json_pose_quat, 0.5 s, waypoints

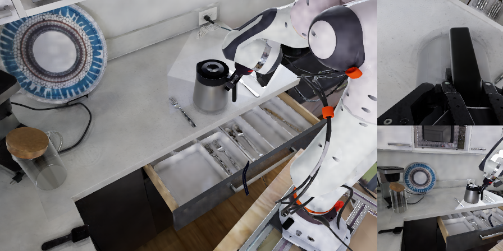R 490 -203 123, 36 10 -93, -25 97 0, 28. Camera -39 558 936, 46 -46 -76, -71 -71 0
{"arm": {"position": [0.490, -0.203, 0.123], "rotation": [0.187, -0.125, 0.974, 0.025], "gripper": 0.028}}

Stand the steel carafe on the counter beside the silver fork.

{"arm": {"position": [0.487, -0.203, 0.123], "rotation": [0.189, -0.127, 0.973, 0.027], "gripper": 0.049}}
